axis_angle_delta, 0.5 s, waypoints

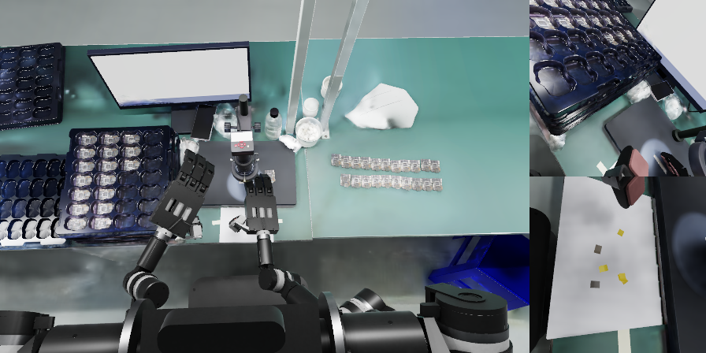R 438 6 41, 47 84 -28, 63 -54 -56, 117, tips -36 85 167, 68 209 226, 65 237 201, 66 256 168. L 425 166 262, 23 -68 -70, -96 -29 -4, 118, tips -31 -92 165, 54 -217 211, 51 -244 186, 49 -262 153. Camera 60 -48 1466, 34 -2 -94, -4 -100 1

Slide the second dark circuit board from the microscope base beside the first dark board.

right position: 0.2 -0.5 0.0; rotation: -0.02 0.05 -1.00 1.0; thumb: 0.0 0.0 0.0; index: 0.0 0.0 0.0; middle: 0.0 0.0 0.0; ring: -0.1 0.0 0.0
left position: 0.0 0.0 0.0; rotation: -0.88 0.46 0.08 0.1; gripper: 11.7; thumb: 0.0 0.0 0.0; index: 0.0 0.0 0.0; middle: 0.0 0.0 0.0; ring: 0.0 0.0 0.0
